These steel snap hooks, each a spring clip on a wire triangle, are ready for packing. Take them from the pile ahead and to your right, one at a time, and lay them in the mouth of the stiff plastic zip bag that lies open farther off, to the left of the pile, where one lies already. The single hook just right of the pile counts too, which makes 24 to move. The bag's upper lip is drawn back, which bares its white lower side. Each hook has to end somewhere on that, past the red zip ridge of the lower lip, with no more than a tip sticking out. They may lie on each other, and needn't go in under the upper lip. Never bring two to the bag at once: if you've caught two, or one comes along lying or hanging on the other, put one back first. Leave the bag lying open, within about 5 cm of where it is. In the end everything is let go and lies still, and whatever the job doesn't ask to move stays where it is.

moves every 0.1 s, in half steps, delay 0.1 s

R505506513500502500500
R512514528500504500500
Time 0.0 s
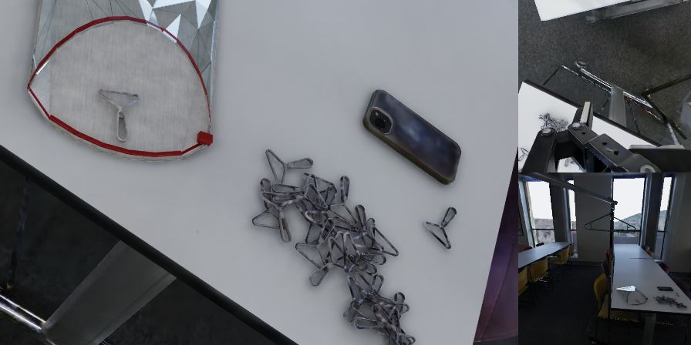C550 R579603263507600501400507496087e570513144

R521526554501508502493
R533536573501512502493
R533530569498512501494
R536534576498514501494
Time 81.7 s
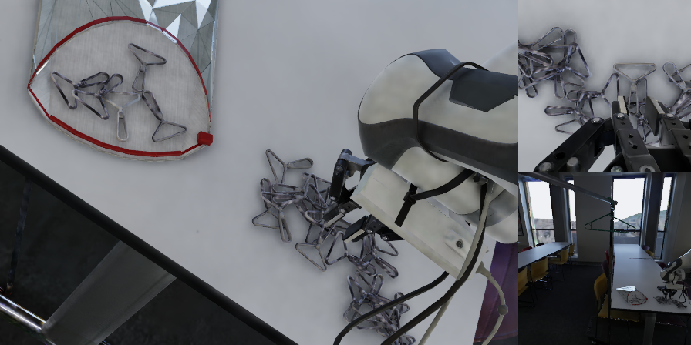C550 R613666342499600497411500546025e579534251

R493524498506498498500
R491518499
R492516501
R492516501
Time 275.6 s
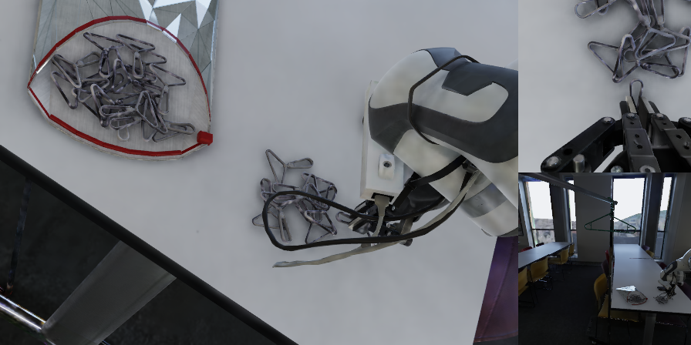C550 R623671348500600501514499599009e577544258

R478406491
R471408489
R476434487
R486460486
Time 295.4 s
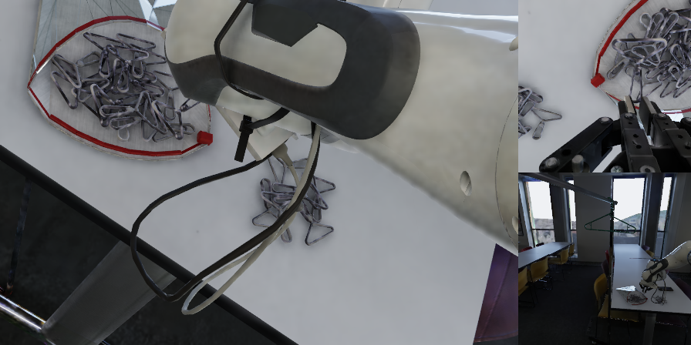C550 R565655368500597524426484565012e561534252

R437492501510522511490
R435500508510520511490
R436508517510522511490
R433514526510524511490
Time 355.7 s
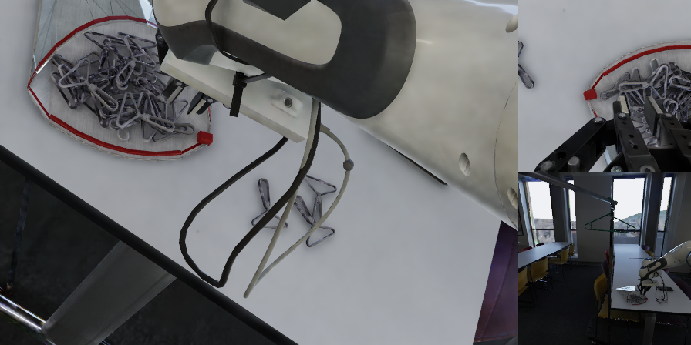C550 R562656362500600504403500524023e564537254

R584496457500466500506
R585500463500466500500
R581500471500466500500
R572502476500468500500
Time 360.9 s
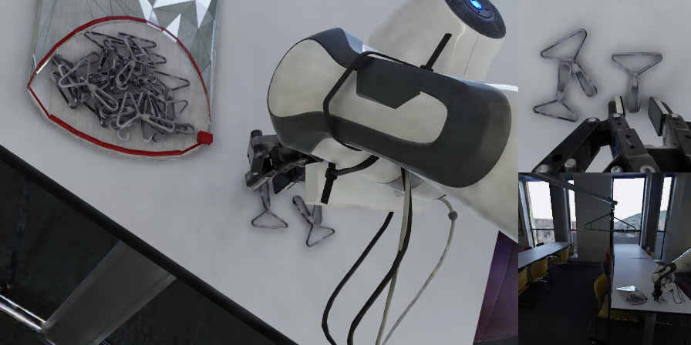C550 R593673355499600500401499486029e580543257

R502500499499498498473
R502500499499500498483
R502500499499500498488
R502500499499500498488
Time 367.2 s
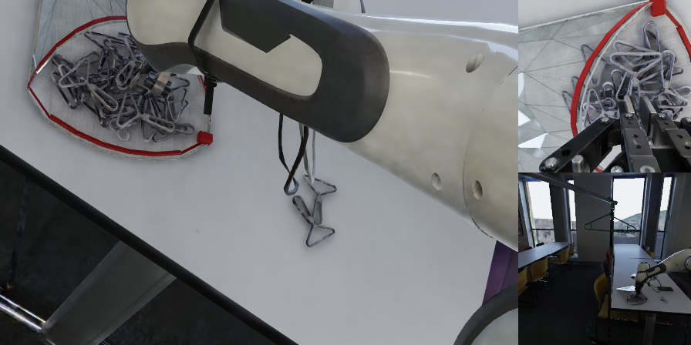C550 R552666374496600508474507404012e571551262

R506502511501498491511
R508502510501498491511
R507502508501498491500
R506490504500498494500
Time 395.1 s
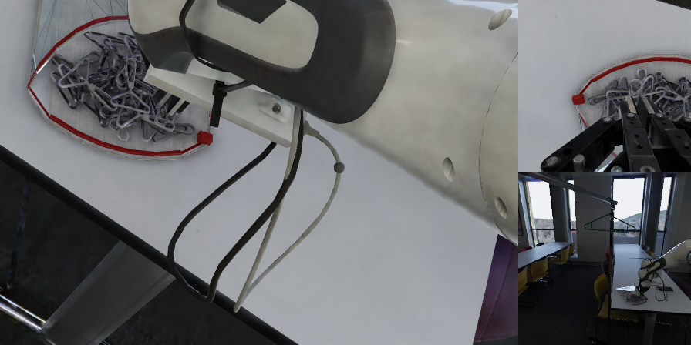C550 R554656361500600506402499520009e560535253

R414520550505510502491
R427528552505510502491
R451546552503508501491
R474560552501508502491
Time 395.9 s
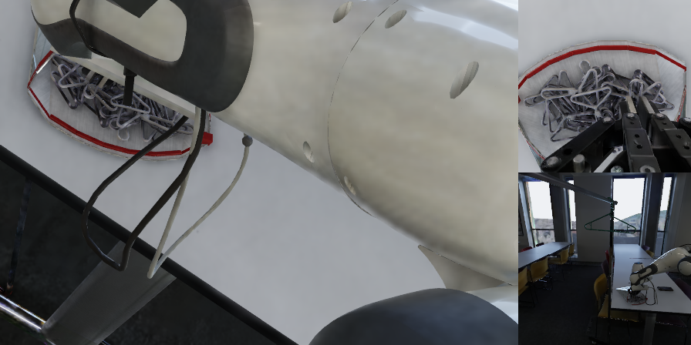C550 R539665370500600508402498522009e553547259

R500506517499506503491
R500502513499506503491
R501498508498506501514
R501498508499506503510
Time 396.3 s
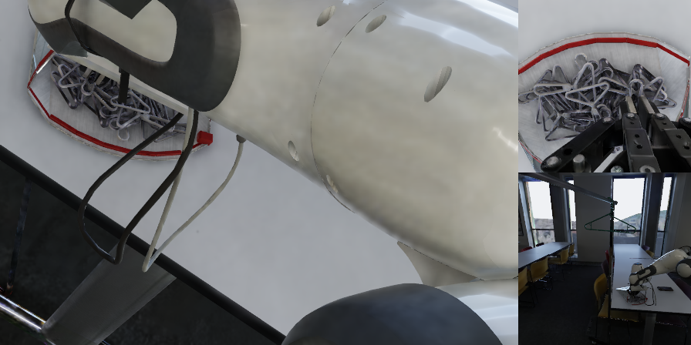C550 R539667372500600509402498522009e553550260

R500498506499506503510
R502498506499506503500
R501484502499506503500
R497472499
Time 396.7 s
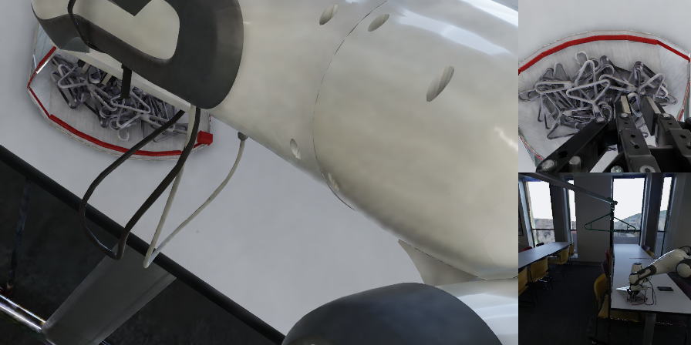C550 R539666372500600509403498523019e554550261

R501448480
R506428462
R527420446496502501500
R549420429494500500500
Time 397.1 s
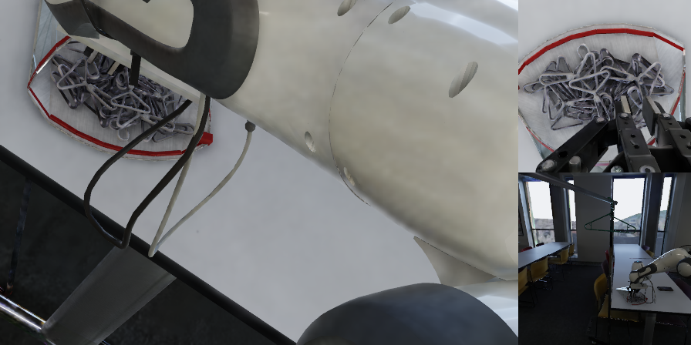C550 R540663374500600509403497524019e554549260

R565428421492500501500
R552448431494498500500
R555456434494496500506
R559458434494494500506
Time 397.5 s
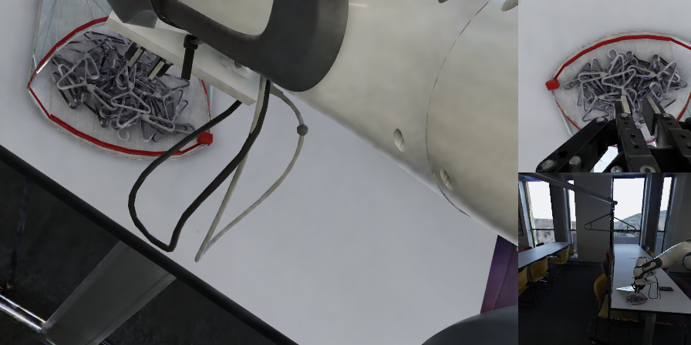C550 R548653369500600507404498527019e557539256

R568456435494494502500
R556462444494494502500
R561458446494494502505
R564458447494494502505
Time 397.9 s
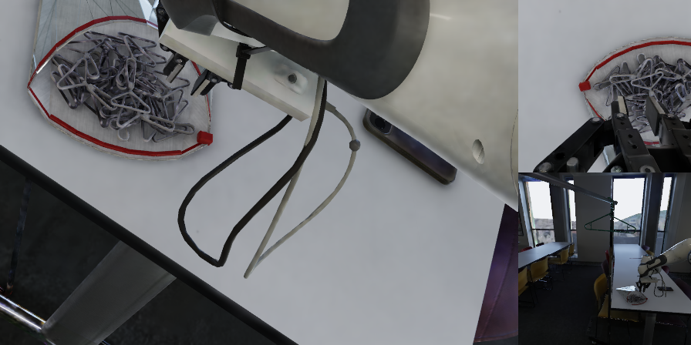C550 R557649364501600505404500527025e561534252

R565458449494494502500
R552464456497494503500
R545466459497494503500
R537470461497494503500
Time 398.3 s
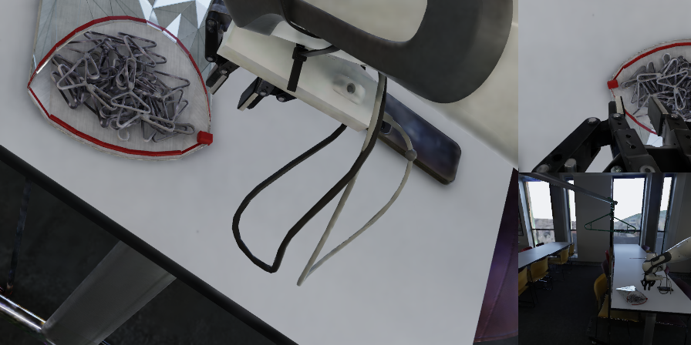C550 R568644360501600502404501527030e565530249

R531474463497494503500
R528476466497494503500
R523478469497496503500
R513482472
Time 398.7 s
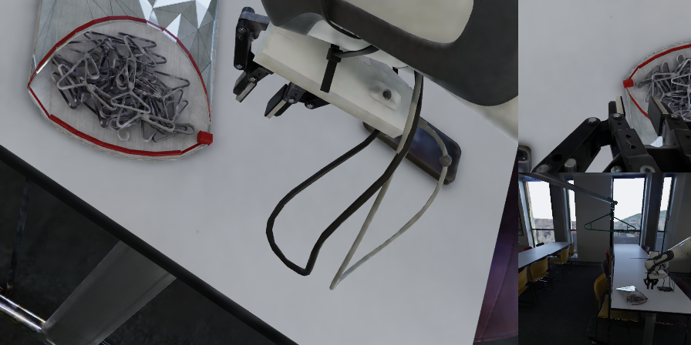C550 R574642358501600501404501527030e567529248

R510482473499496503500
R510482473499494504500
R511482473499494504500
R513482472499494504500
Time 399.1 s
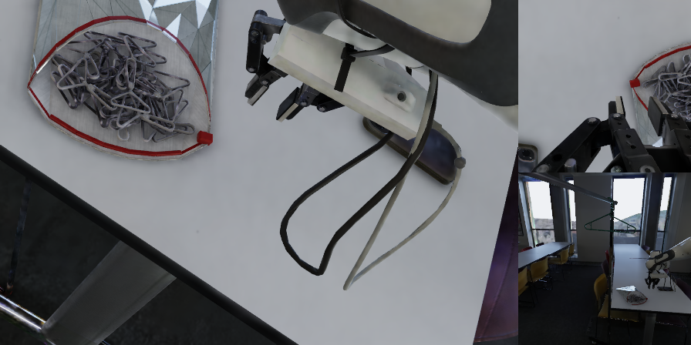C550 R577641358502600500404502527030e568528248

R511482473499496504500
R504484475
R498486475499496504500
R494488477499494504500
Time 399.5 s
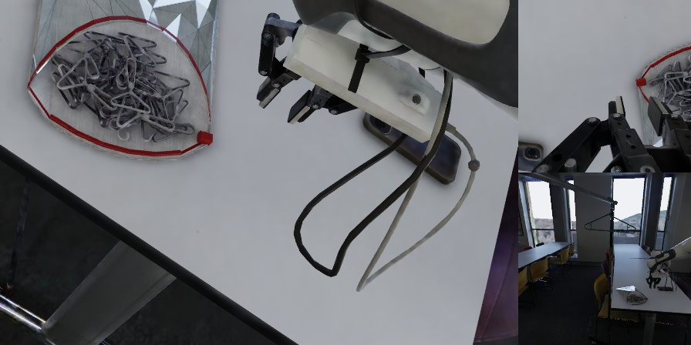C550 R579640357502600500404502527030e569528247

R494488477499494504500
R494488477499496504500
R493490479
R495492485
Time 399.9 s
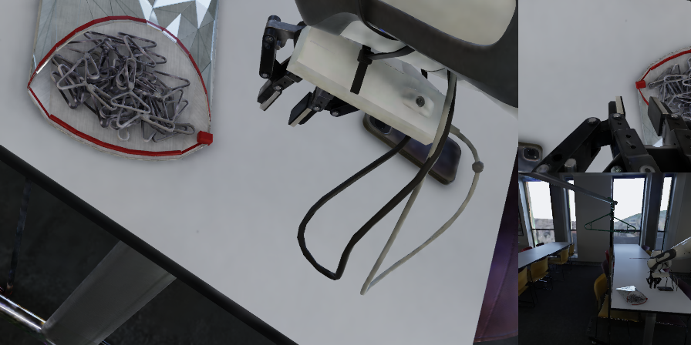C550 R579639356501600499403501525030e569527246

R497496491
hold
R499504503
R498504505
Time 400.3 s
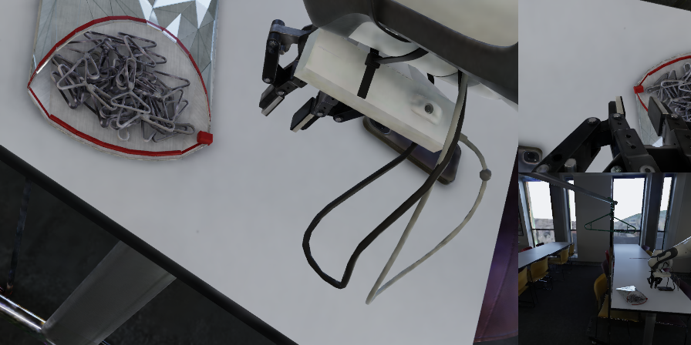C550 R579638353499600499403500525030e569525244

R498504507
R499504509
R501504508
R503504508
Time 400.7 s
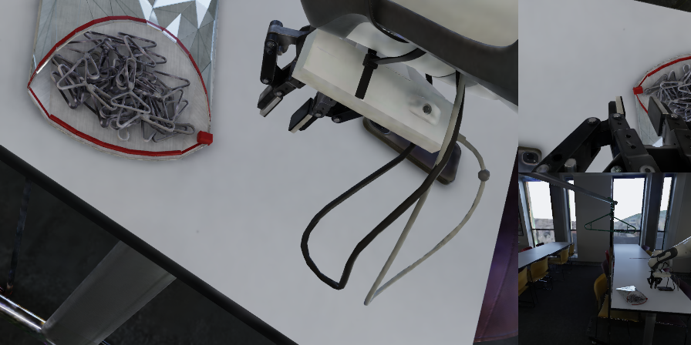C550 R578638353500600499403500525030e568525244

R503502508
R501504508
R500504506
R500504506
R499504504
R499504504
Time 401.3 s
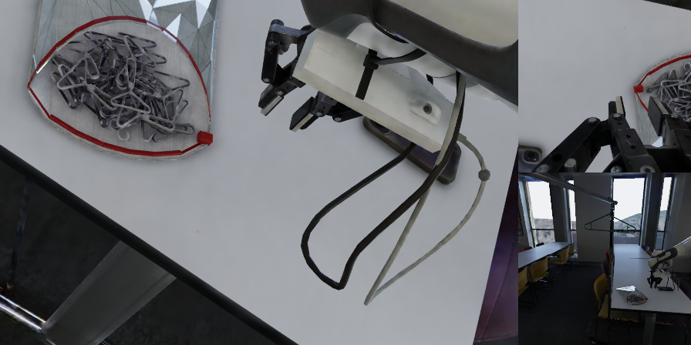C550 R579638354500600500403500525030e568525244

R499502504
R499500504
R499500504
hold
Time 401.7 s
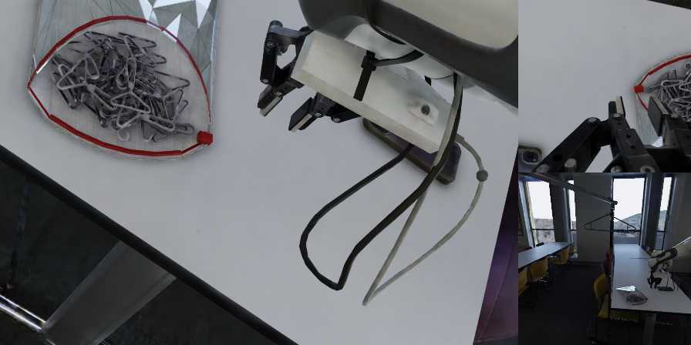C550 R579638354500600500403500525030e568525245

hold
hold
hold
hold
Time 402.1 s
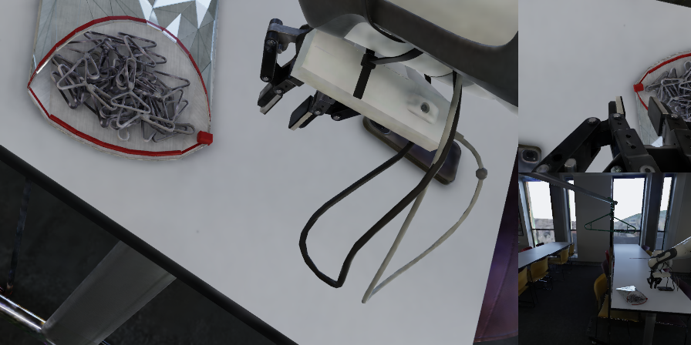C550 R579638354500600500403500525030e568525245

hold
hold
hold
hold
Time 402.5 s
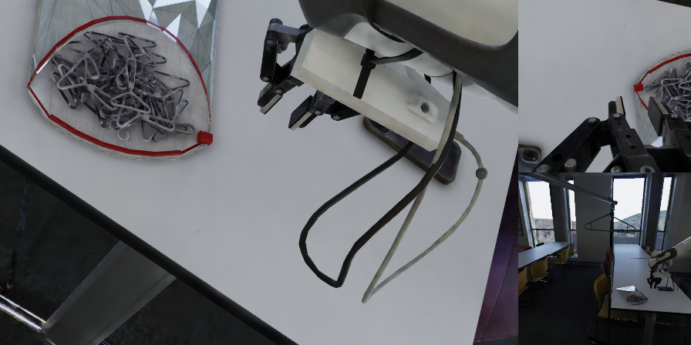C550 R579638354500600500403500525030e568525245

hold
hold
hold
hold
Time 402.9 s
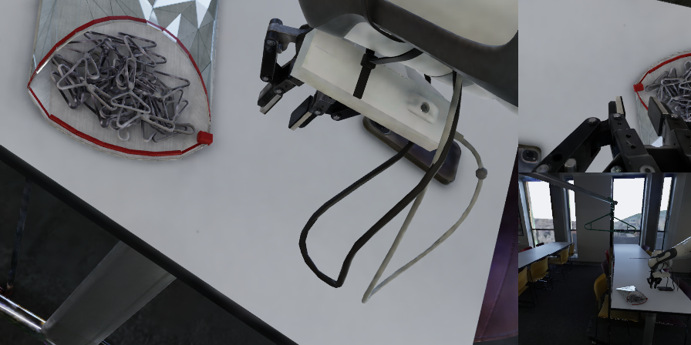C550 R579638354500600500403500525030e568525245

hold
hold
hold
hold
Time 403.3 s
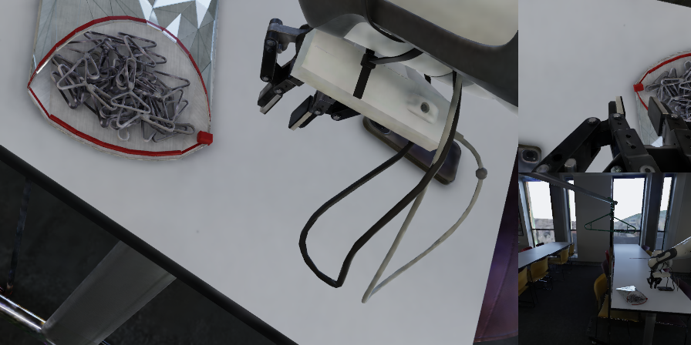C550 R579638354500600500403500525030e568525245

done
